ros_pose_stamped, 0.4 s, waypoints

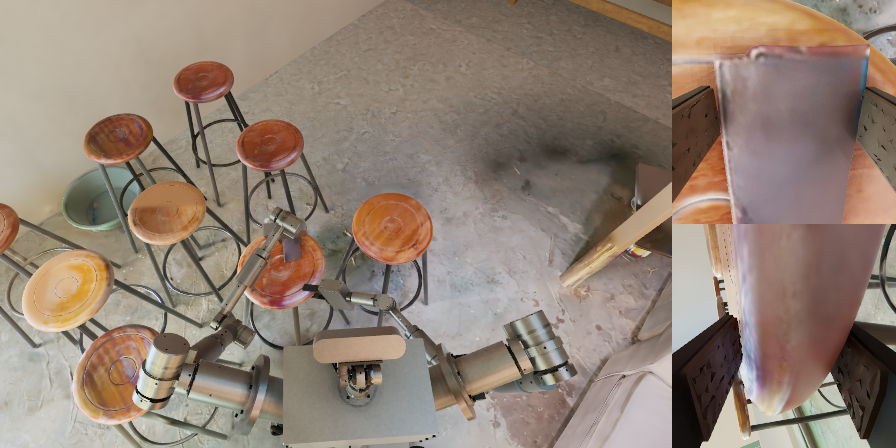R 386 116 759, 34 86 -38, -14 -36 -92, 43. L 594 182 791, 25 -5 -97, 6 -100 7, 68. Camera -187 48 2144, 53 -3 -85, -6 -100 0
right_pose: {position: {x: 0.3864, y: 0.1156, z: 0.7590}, orientation: {x: -0.817, y: 0.157, z: -0.105, w: 0.545}}
right_gripper: {position: 0.0426}
left_pose: {position: {x: 0.5936, y: 0.1816, z: 0.7914}, orientation: {x: 0.991, y: 0.034, z: 0.127, w: 0.032}}
left_gripper: {position: 0.0676}

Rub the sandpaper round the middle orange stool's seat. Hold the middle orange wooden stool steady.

right_gripper: {position: 0.0337}
left_pose: {position: {x: 0.5969, y: 0.2494, z: 0.7870}, orientation: {x: 0.988, y: 0.033, z: 0.150, w: 0.009}}
left_gripper: {position: 0.0564}
